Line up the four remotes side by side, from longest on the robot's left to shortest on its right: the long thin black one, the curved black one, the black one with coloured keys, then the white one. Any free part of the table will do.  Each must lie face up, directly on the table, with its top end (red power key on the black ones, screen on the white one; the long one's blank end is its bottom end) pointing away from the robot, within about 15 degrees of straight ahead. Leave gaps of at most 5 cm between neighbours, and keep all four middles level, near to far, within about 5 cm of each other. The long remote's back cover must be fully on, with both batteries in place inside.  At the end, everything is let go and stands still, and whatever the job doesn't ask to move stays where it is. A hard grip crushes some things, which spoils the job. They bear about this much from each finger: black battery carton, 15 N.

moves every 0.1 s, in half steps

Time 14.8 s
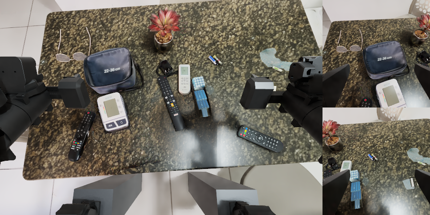C574 R561593291497562578600504501085 L438591293501560580600499499086

L522518501490496498500
L547536502483494497500
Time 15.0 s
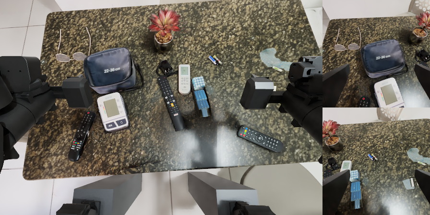C574 R561593291497562578600504501085 L442593293501563578600498500086

L572556504473490495495
L586566505466488493495
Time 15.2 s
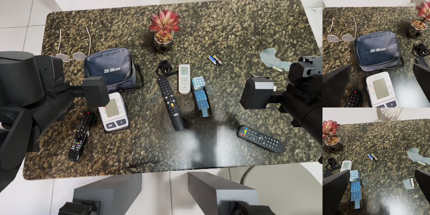C574 R561593291497562578600504501085 L449599294499571571600497504081

L594570503464486493500
L597572504464486494500
